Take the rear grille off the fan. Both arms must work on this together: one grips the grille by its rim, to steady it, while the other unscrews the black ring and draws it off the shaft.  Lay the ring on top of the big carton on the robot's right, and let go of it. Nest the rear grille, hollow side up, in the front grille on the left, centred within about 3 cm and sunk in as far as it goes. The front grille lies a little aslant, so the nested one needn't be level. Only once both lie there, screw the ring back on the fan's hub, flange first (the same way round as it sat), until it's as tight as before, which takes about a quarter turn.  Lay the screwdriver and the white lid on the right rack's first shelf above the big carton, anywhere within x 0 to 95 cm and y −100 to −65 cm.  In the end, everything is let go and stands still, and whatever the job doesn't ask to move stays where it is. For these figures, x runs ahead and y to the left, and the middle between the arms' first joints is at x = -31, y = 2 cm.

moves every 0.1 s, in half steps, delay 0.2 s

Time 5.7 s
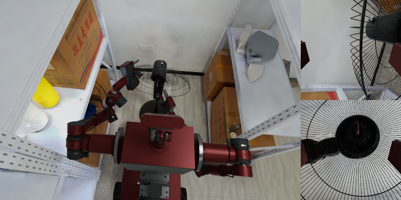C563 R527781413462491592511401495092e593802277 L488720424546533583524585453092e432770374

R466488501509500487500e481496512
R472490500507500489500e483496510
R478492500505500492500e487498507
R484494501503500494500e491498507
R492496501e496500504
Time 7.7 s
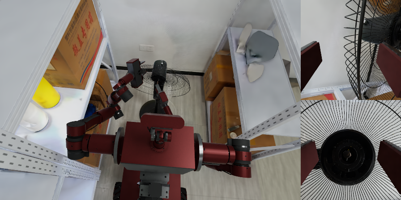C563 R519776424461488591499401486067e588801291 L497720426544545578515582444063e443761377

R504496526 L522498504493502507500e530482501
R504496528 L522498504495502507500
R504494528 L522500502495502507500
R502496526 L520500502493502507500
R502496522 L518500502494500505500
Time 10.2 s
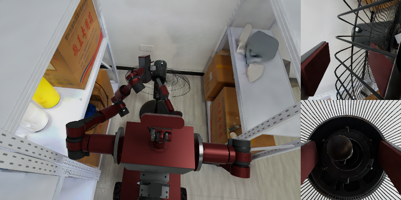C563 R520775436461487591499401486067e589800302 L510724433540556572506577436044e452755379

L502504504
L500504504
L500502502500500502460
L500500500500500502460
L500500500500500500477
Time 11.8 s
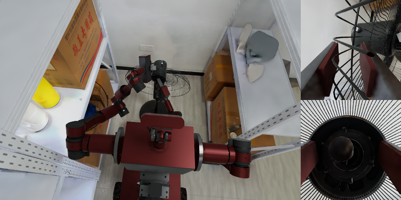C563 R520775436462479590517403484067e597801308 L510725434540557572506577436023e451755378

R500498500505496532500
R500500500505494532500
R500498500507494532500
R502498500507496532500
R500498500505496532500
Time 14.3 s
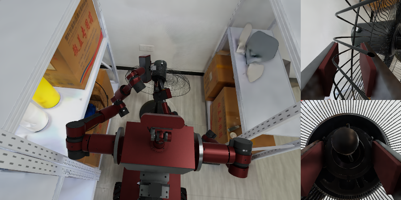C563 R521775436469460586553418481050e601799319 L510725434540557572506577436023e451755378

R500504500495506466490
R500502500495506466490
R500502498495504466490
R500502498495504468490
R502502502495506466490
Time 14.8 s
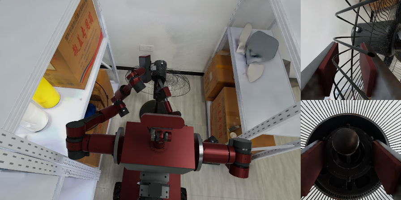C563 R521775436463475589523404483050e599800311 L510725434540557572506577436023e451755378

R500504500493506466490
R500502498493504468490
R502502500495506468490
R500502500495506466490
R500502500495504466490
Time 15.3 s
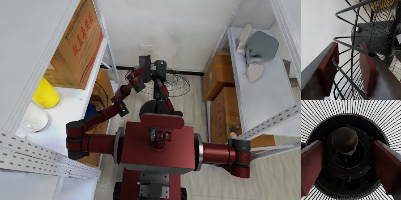C563 R521775436462491592490401487050e585799300 L510725434540557572506577436023e451755378

R500504500495506466490
R497502488496504482490
R498504478e511506483
R498506480e523512490
R500508478
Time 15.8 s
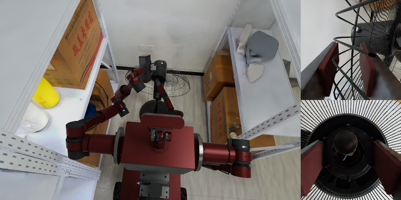C563 R521776434464502593471405491050e571795293 L510725434540557572506577436023e451755378

R498506474
R498506474
R498508474
R498508476
R498506478
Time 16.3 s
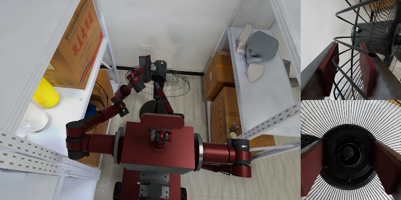C563 R519777427464502593470405491050e573796287 L510725434540557572506577436023e451755378

R499504486
R501504488
R501504486
R499506484
R499506486
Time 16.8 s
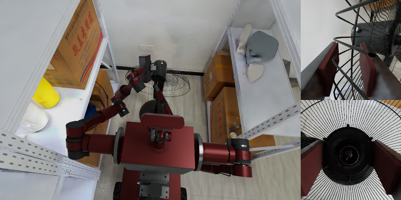C563 R519777422464502593470405491050e573796282 L510725434540557572506577436023e451755378

R499504488e507504491
R501504490
R501506490
R501504492
R501504492
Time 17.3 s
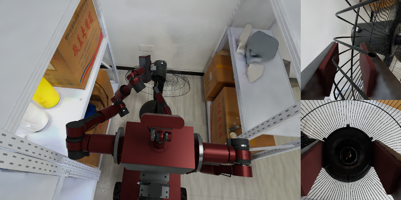C563 R518778419464502593470405491050e574796279 L510725434540557572506577436023e451755378

R499504494
R499502494
R501502494
R501504494
R502504496
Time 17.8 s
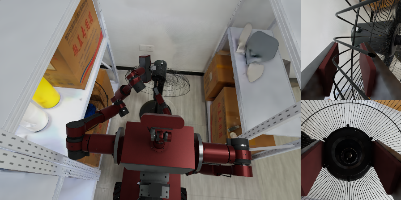C563 R518778417464502593470405491050e574796277 L510725434540557572506577436023e451755378

R500504496
R499504494
R501502494
R502502496
R502504496
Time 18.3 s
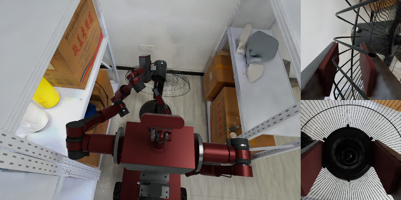C563 R518778415464502593470405491050e574796276 L510725434540557572506577436023e451755378

R501504494
R500502496
hold
hold
hold
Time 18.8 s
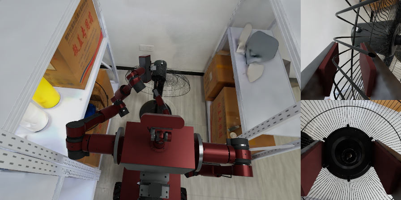C563 R518779414464503593469405491050e573795273 L510725434540557572506577436023e451755378

hold
R504500498499502506490e497498494
R507498491494506523490e486490479
R519500486490512543490e470480460
R537508483485522560490e459470447
R559526481480532570490e453462442
R576552475476538570490e453456440
R586576468472540567490e455454446
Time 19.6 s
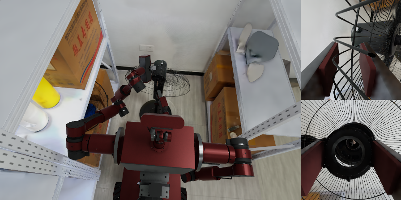C563 R526780410479500598512401502050e566790264 L510725434540557572506577436023e451755378

R579584461473540555490e462458453
R561578459476534542490e471464464
R536552471484520523490e482478479
R513522489495508508490e493492493
R502504498
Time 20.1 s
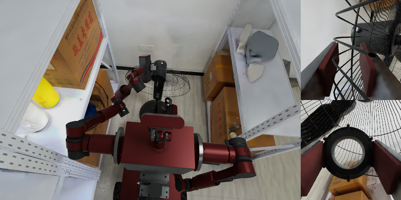C563 R544798402507518598557418511050e557781253 L510725434540557572506577436023e451755378

hold
hold
hold
R514510505498504502490e498502504
R556534517496512504490e508514519
R609562533495524508490e524532540
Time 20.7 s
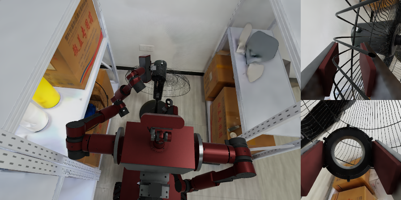C563 R545799401509519598558419510050e557781254 L510725434540557572506577436023e451755378

R665586546495536512490e538546563
R717600551495548516490e549552582
R765604549496560522490e559554603
R803600540498570528490e571550622
R817592518503578534490e578540634
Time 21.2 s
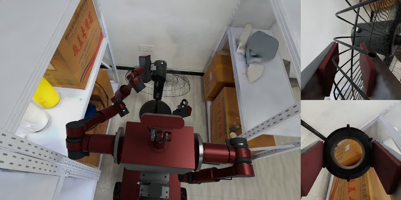C563 R595824413542528586569429489050e568790273 L510725434540557572506577436023e451755378

R819584494508586539490e585528645
R793576472512588543490e589512649
R757570455514588549490e591496647
R705566454519584555490e589480643
R645560461521578554490e586466629
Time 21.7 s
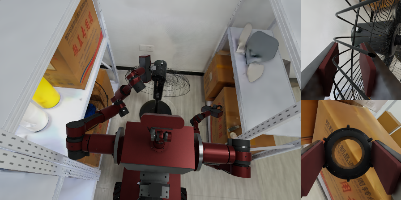C563 R675848409578550537559460430050e589796308 L510725434540557572506577436023e451755378

R592554474521570554490e580458613
R553542489521560552490e571456596
R525526506518546543490e557458575
R505518512515532533490e541468551
R501506512510518519490e523480528
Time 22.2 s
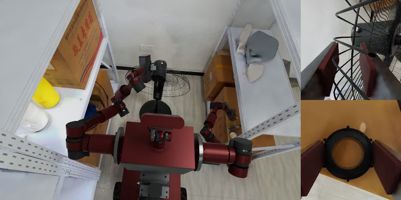C563 R699861403558582505516495401050e608788336 L510725434540557572506577436023e451755378

R500502504503506506490e507492509
hold
hold
hold
hold
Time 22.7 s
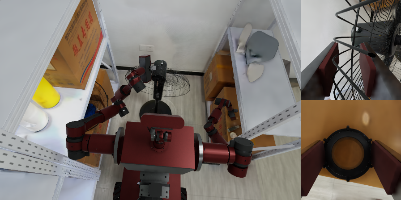C563 R699863404551586504508500400050e613784342 L510725434540557572506577436023e451755378

R500502500
R500504500
R500506500
R500506500
R502506500
R502506500
R500506500
R500504500
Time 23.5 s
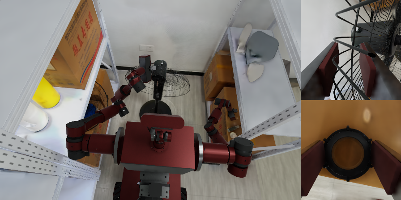C563 R699864404550586504508500400050e613784342 L510725434540557572506577436023e451755378

R500504500
R500506500
R502506500
R502506500
R500506500
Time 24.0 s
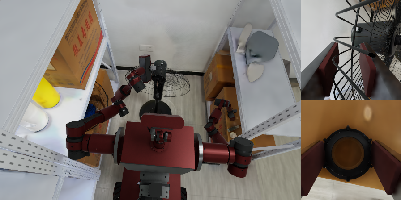C563 R699866404550586504508500400050e614784342 L510725434540557572506577436023e451755378

R500506500
R502506500
R502506500
R500506500
R500506500
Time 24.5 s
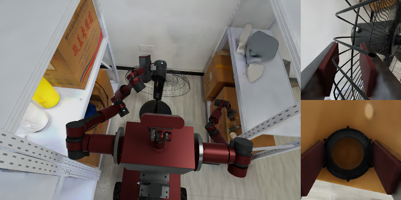C563 R699867404550586504508500400050e615784342 L510725434540557572506577436023e451755378

R502506500
R502506500
R500500500
R500500500
hold
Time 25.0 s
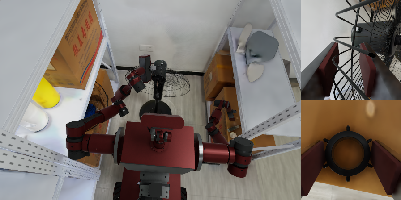C563 R699868404550586504508499400050e616784342 L510725434540557572506577436023e451755378

R498500500
R498498500
hold
R500498498500500500516
R500496498500500500516
R500500500500500500509
hold
R494490499
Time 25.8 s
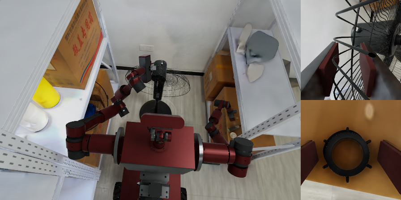C563 R699868404551586504508500400067e615785341 L510725434540557572506577436023e451755378

R488480499
R484474499
R480468500
R478462500
R474460498
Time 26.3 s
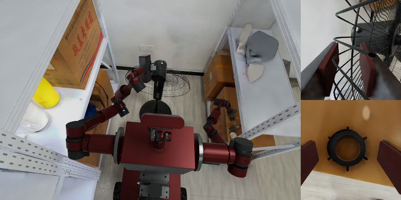C563 R696862404551586504508500400066e610785341 L510725434540557572506577436023e451755378

R484478499
R494496501
hold
hold
L500500496
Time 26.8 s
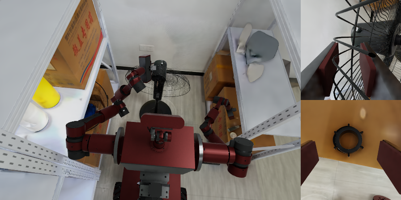C563 R693857403551586504508500400066e605784341 L510725433540557572506577436023e451755378

L499500490
L499500488
L499500494
L499502494
L497502492
L497500492
L499500492
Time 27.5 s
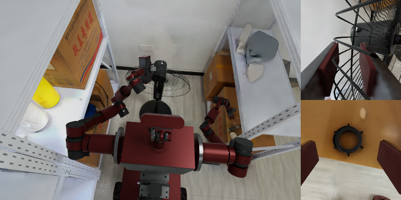C563 R693857403551586504508500400066e605784341 L510725432540557572506577436023e452756378

L499502492
L497502494
L498500496
L500500496
L499502494
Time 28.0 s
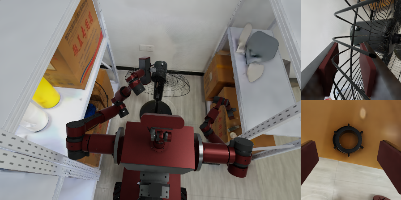C563 R693857403551586504508500400066e605784341 L509725430540557572505577437023e452756378

L497502494
L497500494
L499500494
L499500492
L497502492
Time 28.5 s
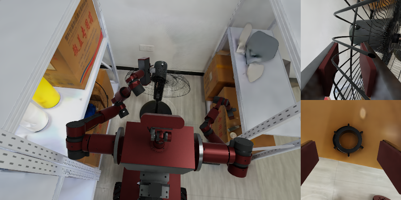C563 R693857403551586504508500400066e605784341 L509726429539557572506577436023e452756377

L499502494
hold
Le510502495
Le510502495
hold
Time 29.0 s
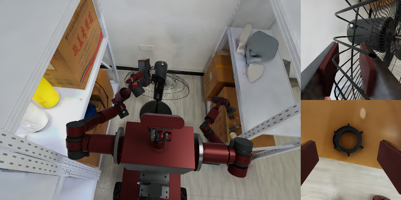C563 R693857403551586504508500400066e605784341 L509727427539558572505577436023e453757377

hold
L497500468e508502495
L488506407e517506490
L485510399e517506488
L494506452e509502493
L499500492
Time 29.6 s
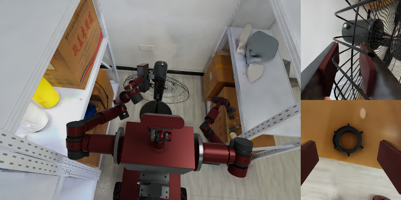C563 R693857403551586504508500400066e605784341 L506728413539558572505576436023e455758375

hold
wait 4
L502510500496500498490e500506496
L502538504483498493490e495524484
L505578508469494485490e487548471
L507614507454490478490e480570454
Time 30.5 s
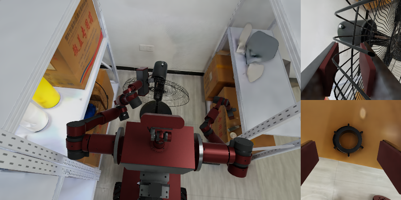C563 R693857403551586504508500400066e605784341 L507731412540560569507573432023e455762372

L504648500439486471490e476584436
L501672486429482466490e473594416
L497692468418474461490e469598398
L491700449412466458490e467596380
L488698429408460458490e466586366
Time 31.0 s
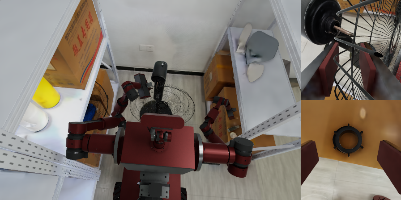C563 R693857403551586504508500400066e605784341 L507771410552578535535518408023e448781353

L478694414404452458490e465576355
L471678404404446458490e467562348
L463660401408444462490e469544348
L455644398415442465490e471530352
L445624402421442471490e474516362
